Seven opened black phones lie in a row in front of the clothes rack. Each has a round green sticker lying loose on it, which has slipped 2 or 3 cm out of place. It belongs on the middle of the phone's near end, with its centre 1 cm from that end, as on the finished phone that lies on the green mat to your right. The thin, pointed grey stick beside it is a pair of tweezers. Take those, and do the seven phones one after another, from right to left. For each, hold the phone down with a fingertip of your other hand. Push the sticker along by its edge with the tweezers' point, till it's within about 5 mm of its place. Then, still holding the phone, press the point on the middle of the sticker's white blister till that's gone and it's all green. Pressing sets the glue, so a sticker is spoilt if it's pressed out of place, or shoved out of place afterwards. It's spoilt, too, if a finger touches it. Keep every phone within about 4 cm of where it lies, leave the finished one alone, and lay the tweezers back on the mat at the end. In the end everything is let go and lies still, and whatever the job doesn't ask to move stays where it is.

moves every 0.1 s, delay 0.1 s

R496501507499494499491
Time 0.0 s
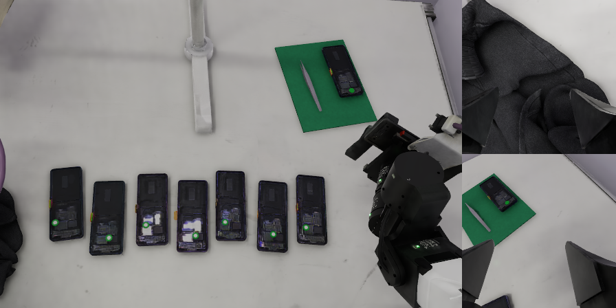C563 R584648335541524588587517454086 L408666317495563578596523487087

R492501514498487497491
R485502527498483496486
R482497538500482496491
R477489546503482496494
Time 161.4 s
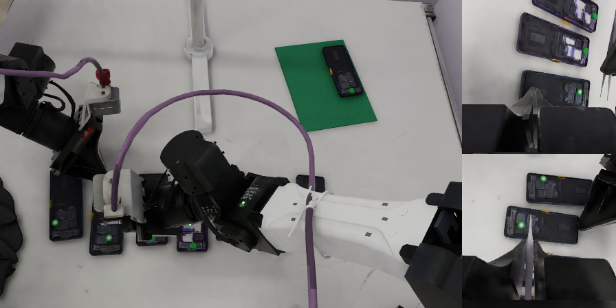C563 R475661301415553498486483598008 L467671322581557482515451414000

R500512504500504499493
R500511503500503500493
R500509503500503500493
R500507503
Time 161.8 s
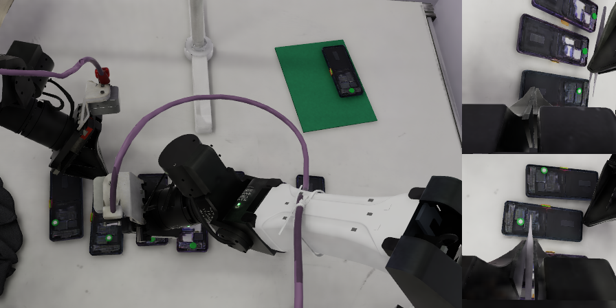C563 R476666301417555498487484598008 L467670322580557483515452414000

R500506503501503501493
R500507503501503500493
R500507503500503500493
R500504503501503501493
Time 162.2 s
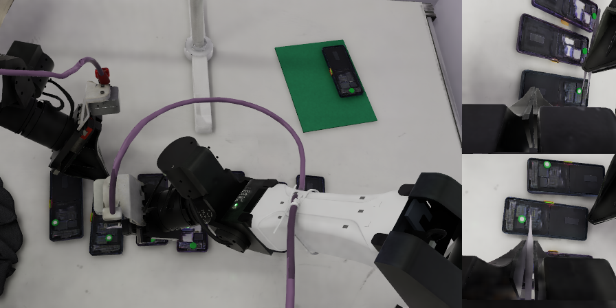C563 R476668301418557497487486598008 L467670322580557483515452414000

R499501503501503502493
R499498503502503502493
R499498503502503502493
R499498503502503502493
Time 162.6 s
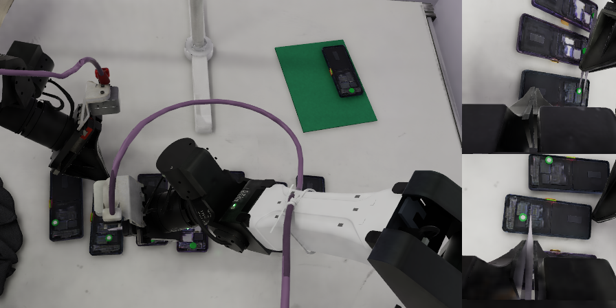C563 R476670301418558497487486598008 L467670322580557483515452414000

R498498503501502502493
R498497502
R498496502
R499498501
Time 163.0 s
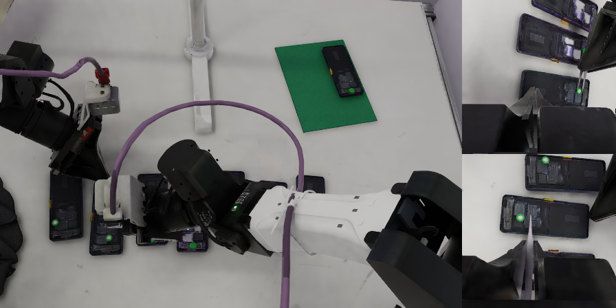C563 R476669301418557499489485598008 L467670322580557483515452414000

hold
hold
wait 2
R501503497496502499493 L500503498499500500500
R500506495492504498493 L499506495498500500500
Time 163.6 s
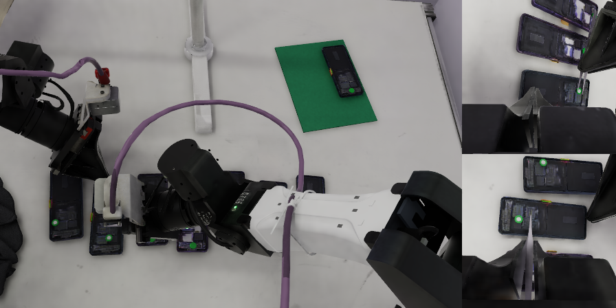C563 R476669302417556499489485598008 L467670321580557483515452414000

R501508495492503498493 L499510494496500500500
R501509496494502498493 L499511496496500500500
R501510497496501498493 L500511498496500500500
R501510497497500498493 L500513497495500500500
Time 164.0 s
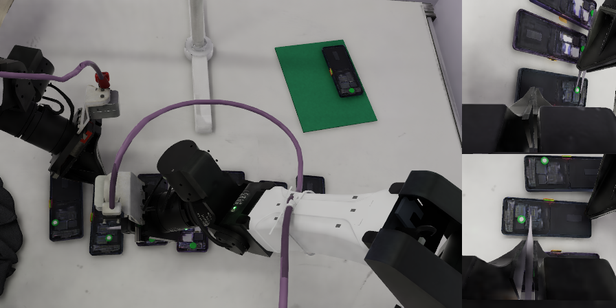C563 R476670301417557499492490599008 L467671320580557481515450415000

R501509498498500498493 L500514497495500500500
R501508498 L500512498496500500500
R501506498 L500511498496500500500
R500505498 L500511498496500500500
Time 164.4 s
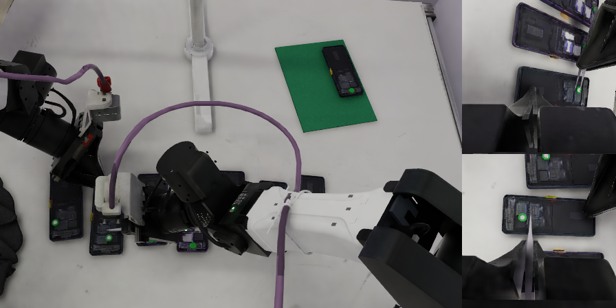C563 R476671301418557499492492599008 L467674319580556479516447416000

R500505499 L500509498497500500500
R500505499 L500508499
R500505499 L500507499
R500504499 L500507499
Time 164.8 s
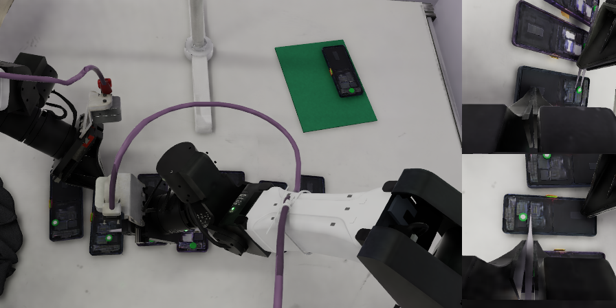C563 R476672301418558498492492599008 L467674319580556479516446417000

R500502499 L500507499
R501502499 L500507499
R501502499 L500507499
R501502499 L499507500
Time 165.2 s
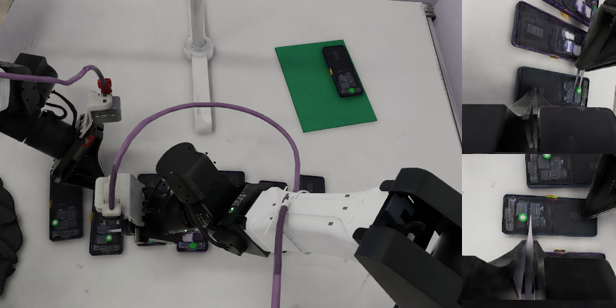C563 R476672301418557498492492599008 L467674319581555479515446417000

R501502499 L498507500
R501502499 L497507500
R501502499 L497506500
R501502499 L497506501500501503500
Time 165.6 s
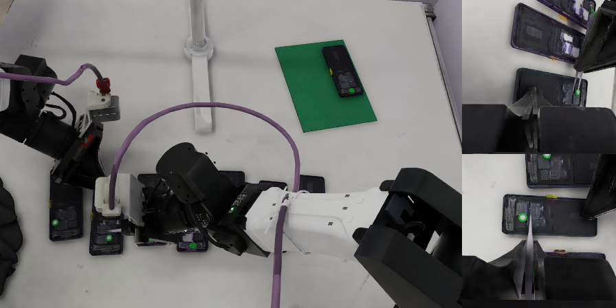C563 R476672301418557498492492599008 L467674319582553478515444418000

R501502499 L497506501500501503500
R501502499 L497506501500501503500
R501502499 L496506501501501504500
R501502499 L496506501501501504500
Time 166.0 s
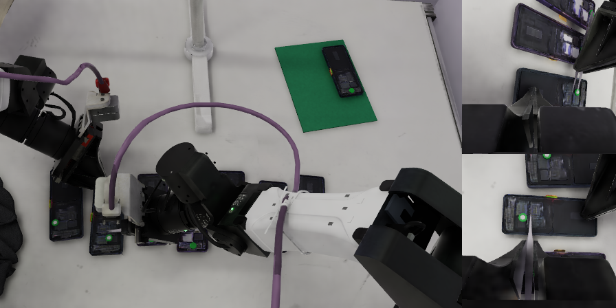C563 R476672301418557498492492599008 L467674319582553478515443419000

R501502499 L496506501501501504500
R500501496494503499493 L496506501501501504500
R500502493489507499493 L496506501501501504500
R500502491484509499493 L496506501501501504500
R500502489482510498493 L496506501501501504500
R500501489482510498493 L496506501501501504500
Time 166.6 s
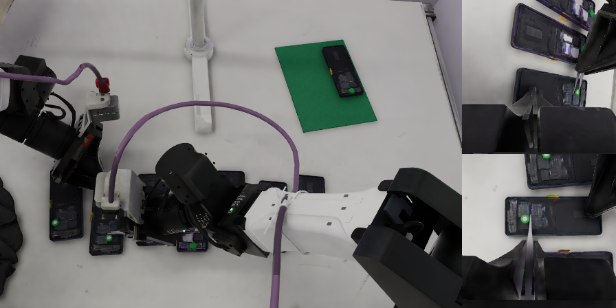C563 R475672300418557498498500600008 L467674319582553478515443419000

R500501488483510498493 L496506501501501504500
R500501489484509498493 L496506501501501504500
R500501490485508498493 L496506501501501504500
R501501492487507498493 L496506501501501504500
